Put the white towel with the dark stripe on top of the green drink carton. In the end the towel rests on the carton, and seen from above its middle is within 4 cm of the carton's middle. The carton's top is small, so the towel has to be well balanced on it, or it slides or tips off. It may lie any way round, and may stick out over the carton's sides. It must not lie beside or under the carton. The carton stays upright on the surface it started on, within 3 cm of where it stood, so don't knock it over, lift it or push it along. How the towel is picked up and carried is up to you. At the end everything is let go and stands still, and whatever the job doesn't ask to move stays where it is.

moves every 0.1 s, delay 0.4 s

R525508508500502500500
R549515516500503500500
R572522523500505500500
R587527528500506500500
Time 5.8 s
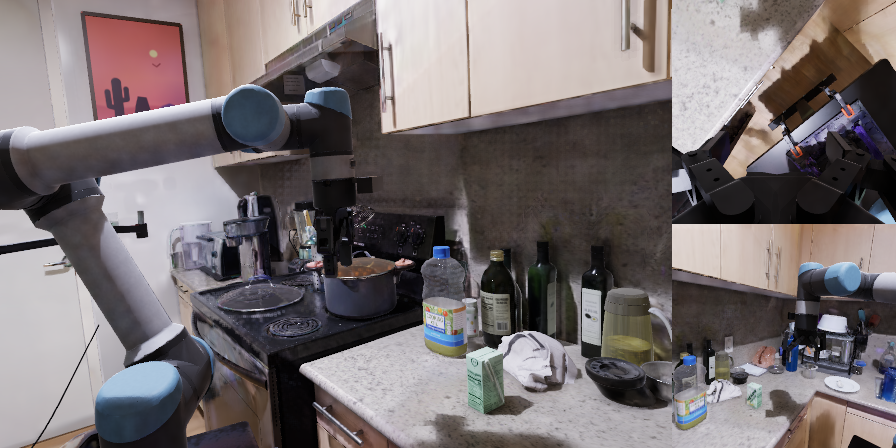C507 R498548430500600501471501404085

R595530531500506500500
R599532533500507501500
R601533533500507501500
R602534534500507501500
R602534534499507500500
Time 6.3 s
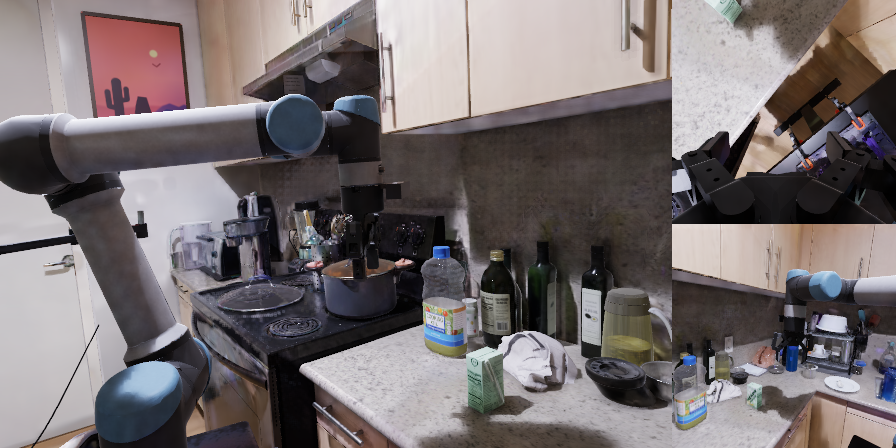C507 R513552435501600501467501406085

R602534534499507500500
R601534534499507500500
R601534534500507500500
R577526526500505501500
R552519518500503501500
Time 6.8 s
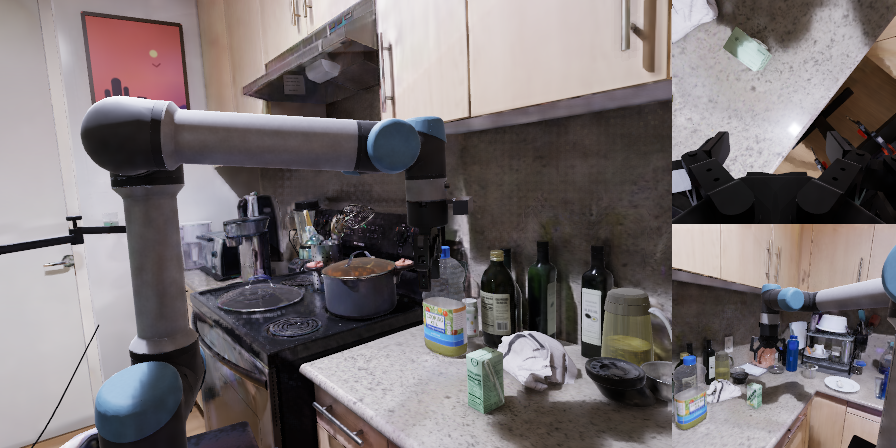C507 R543561445500600500460500408085

R529512510
R514507505
R506504503
R502503501
R500502501
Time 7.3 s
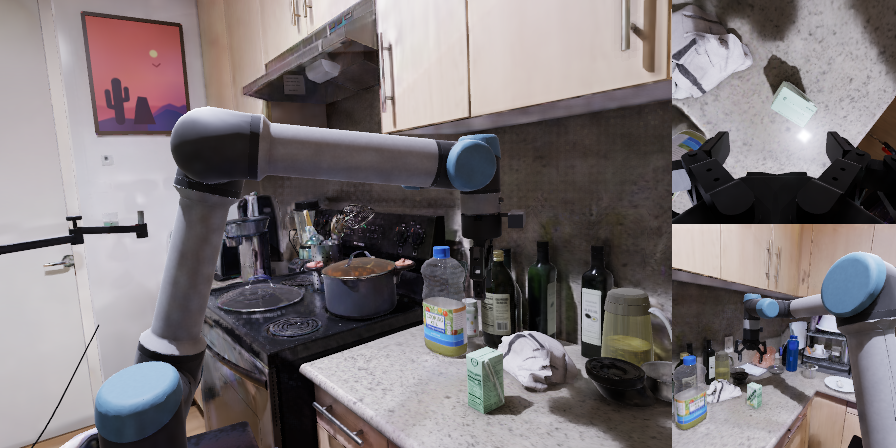C507 R569569453500600500455500411085

hold
hold
hold
hold
R514507511500503500500
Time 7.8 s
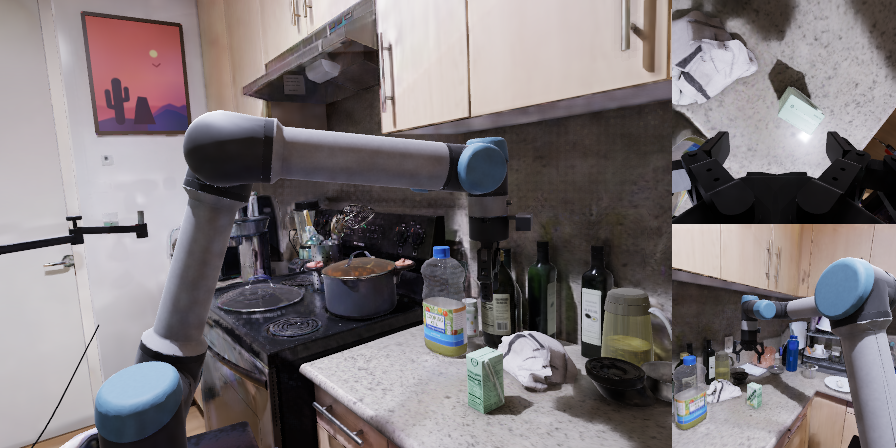C507 R572570454500600500455500411085

R530514522500506500500
R545521533500509499500
R555526540500511499500
R560529544500512499500
R563530546500512500500
R563532546500512500500
R563535546500512500500
R556544541500512500500
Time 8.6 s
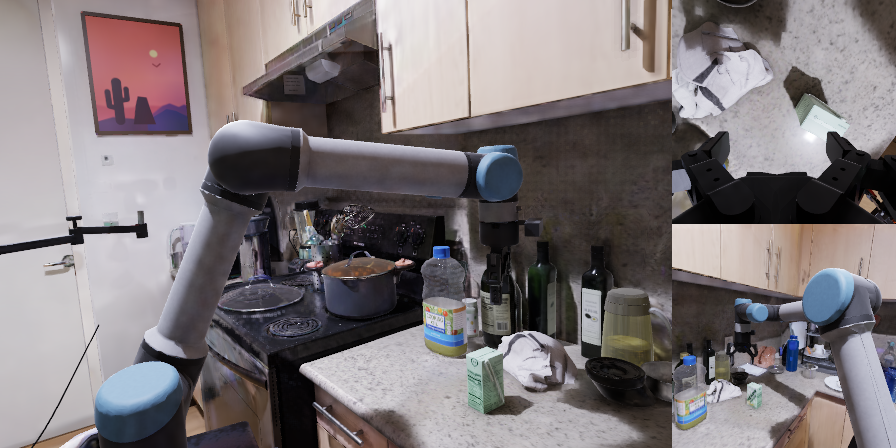C507 R581575461500600500449500414085

R549553536500512500500
R535544525500509500500
R522532516500506500500
R513519509500503500500
R507510504
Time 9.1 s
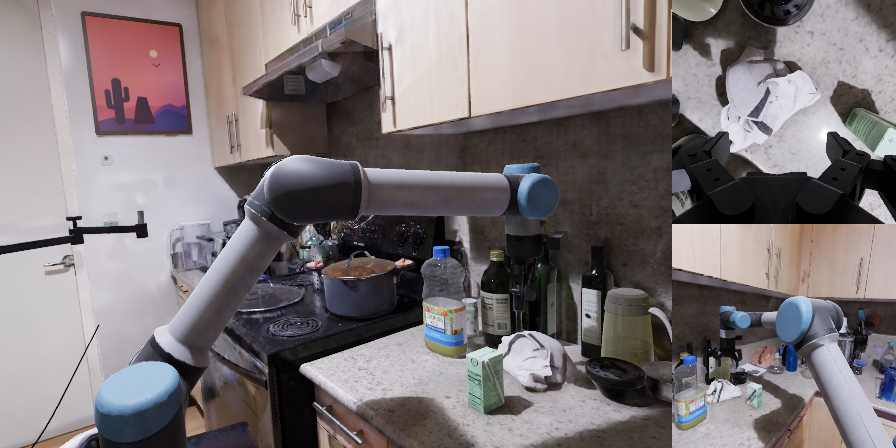C507 R599585475500600500439500421085

R504505502
R502502501
hold
hold
hold
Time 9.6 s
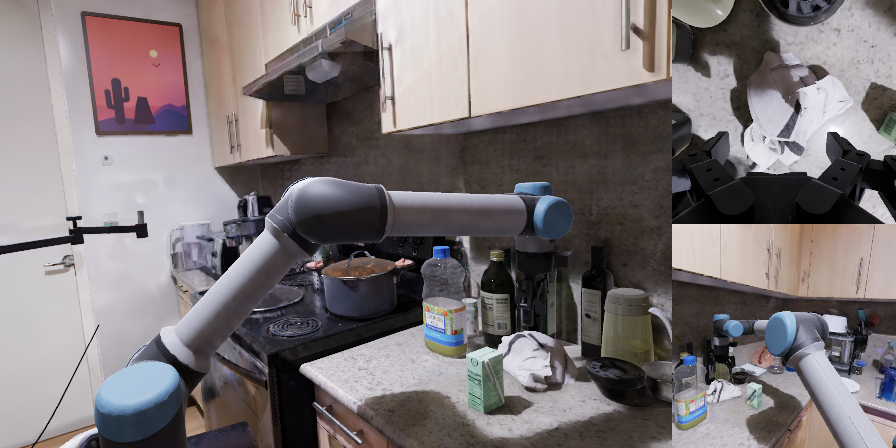C507 R606594480499600500434499425085

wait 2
R499514499
R498528499
R497537499
R496542498
R496540498
R496537498
R496533498
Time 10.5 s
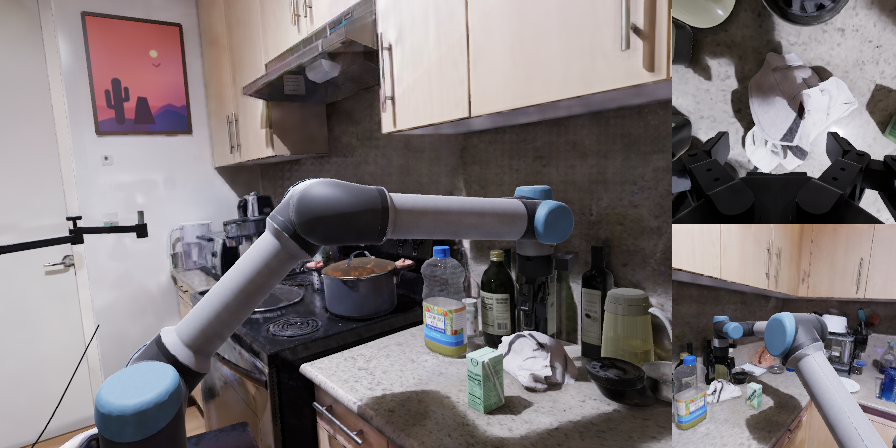C507 R607597480500600500434500425085

R496530498
R497522499
R497516499
R497511499500500501460
R497510498499500501460
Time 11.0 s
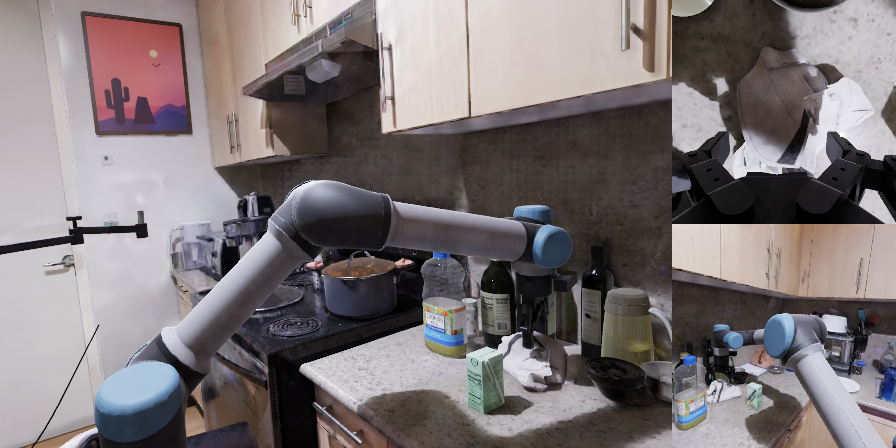C507 R606608480500600500434500425085

R497509498499500501460
R497508498
R496506498499500502460
R496505498499500502460
R497505498499500502460
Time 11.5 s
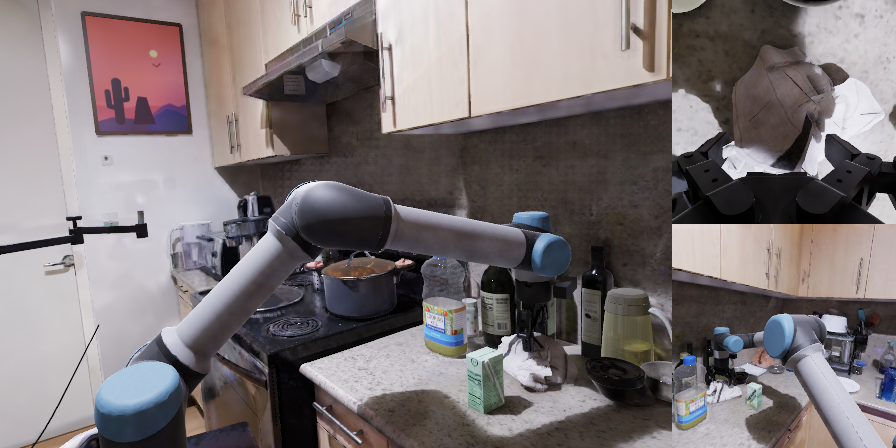C507 R606610480501600501434501425080

R497505498499500501460
R498505498499500501464
R497505498499500501469
R497505498500500501469
R497505498500500501469
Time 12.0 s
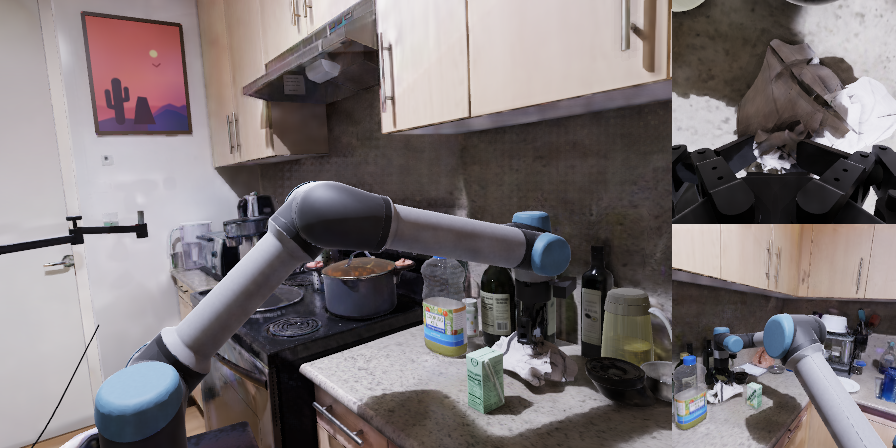C507 R606610480501600500434501425034

R497505498
R497505498
R497506498
R497506498
R497506498
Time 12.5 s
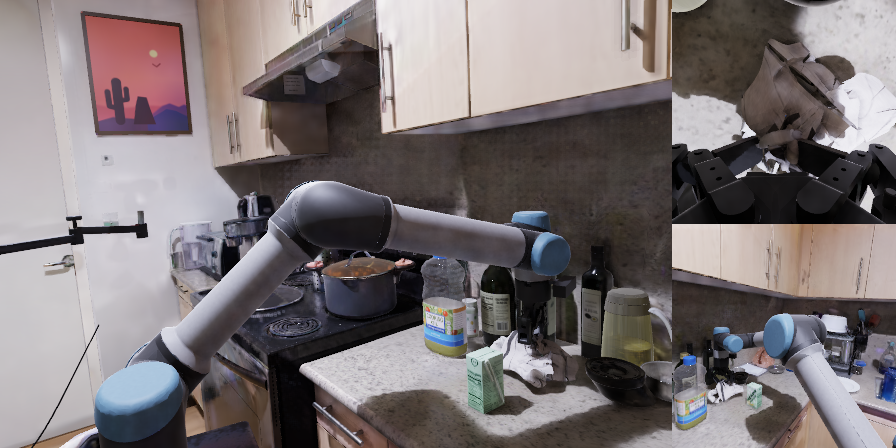C507 R606610480501600500434501425031

R497506498
R497506498
R497506498
R497506498
R497506498
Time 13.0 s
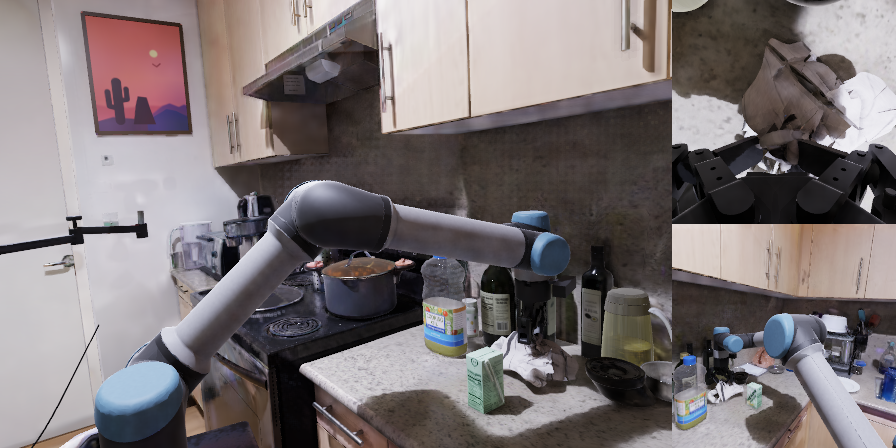C507 R606610480501600501434501425031

R497506498
R497506498
R497506498
R497506498
R497506498
R497506497
R497506497
R497506498
R497506498
R497506498
R497506498
R497506497
R497506497
R497506497
R497506497
R497506497
R497506497
R497506497
R497506498
R497506497
R497506497
R497506497
R497506497
R497506497
R497506498
R497506497
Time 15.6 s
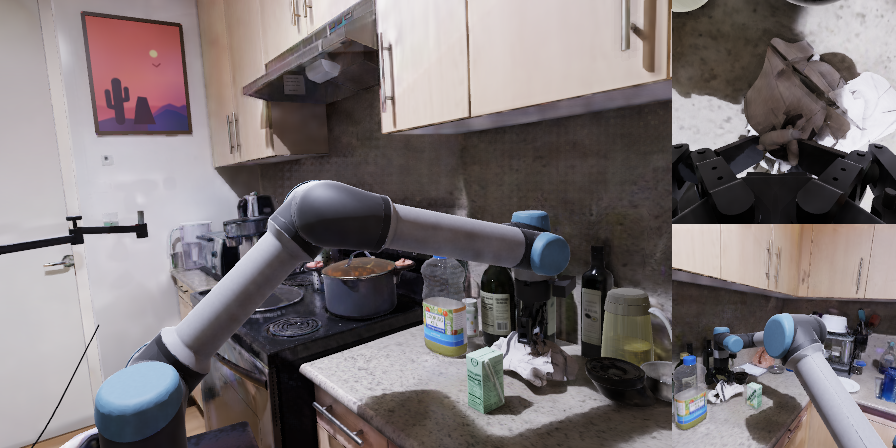C507 R606610480502600501434502425030

R497506497
R497506497
R497506497
R497506497
R497506498
R497506497
R497506497
R497506497
R497506497
R497506497
R497506497
R497506497
R497506497
R497506497
R497506497
R497506497
R497506497
R497506497
R497506497
R497506497
R497506497
R497506497
R497506497
R497506497
R497506497
R497506497
R497506497
R497506497
R497498497
R497491497
R497483497
R498476498
R499470498
R499467498499500501474
R499473498499500501480
R500480498500500500486
R500487498
R500491499
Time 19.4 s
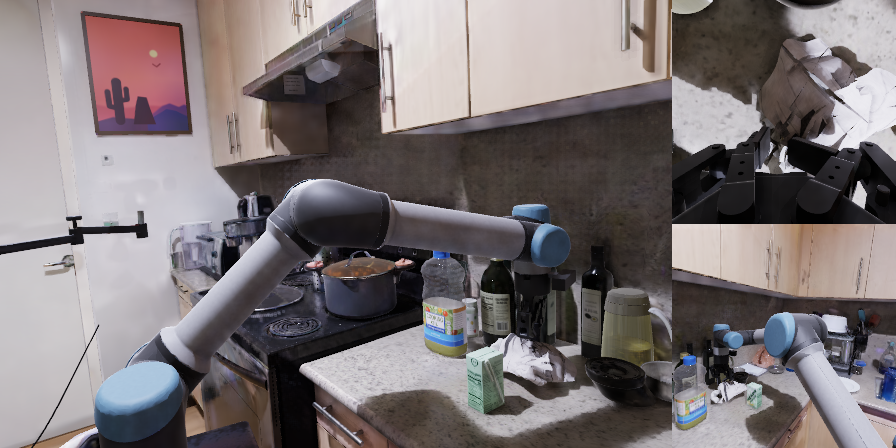C507 R605605480500600500434500425017

R500493499
R500494498
R500495498
R500497498
hold
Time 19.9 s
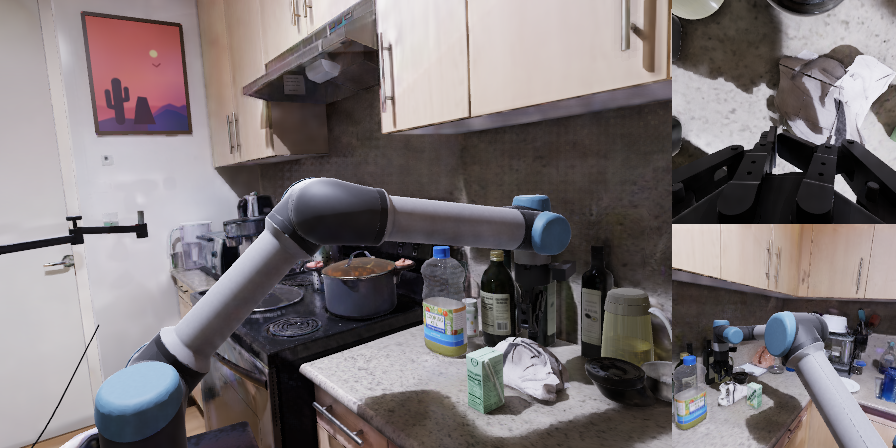C507 R605601480500600500434500425003

hold
hold
R499502500
R499502501
R499502501
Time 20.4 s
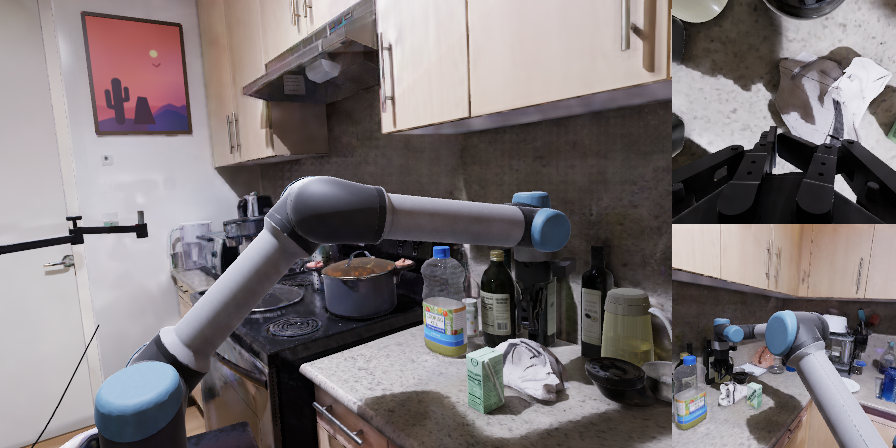C507 R605599480500600500434501425003

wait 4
R495496497500502500540
R490490494500503500540
R484487489500505500540
R480485486500506500540
R477489483500507500540
R476492482500507500540
R475497481500507500540
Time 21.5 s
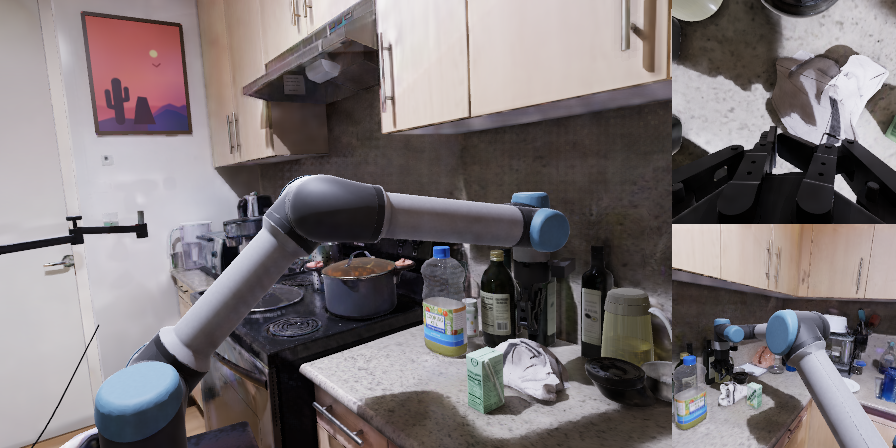C507 R604599479500600500433500426009

R474500480500507500540
R481501484500506500532
R487501489500504500518
R493500493500503500505
R497499496
